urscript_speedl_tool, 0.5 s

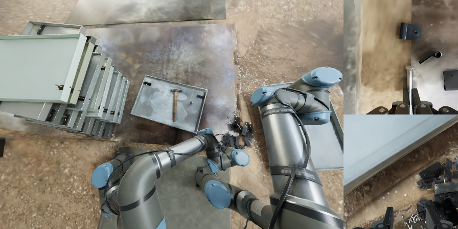R 563 624 161, 23 96 -13, -47 0 -88, 45. L 303 823 -108, -1 100 0, 5 0 100, 6. Camera 836, -6 98 21, 100 6 0

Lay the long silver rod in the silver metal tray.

speedl(in_tool([0.000, 0.000, 0.000, 0.00, 0.00, 0.00]), a=5) # right
rq_move(126) # right
speedl(in_tool([0.007, 0.000, -0.006, 0.00, 0.00, 0.00]), a=5) # left
rq_move(255) # left
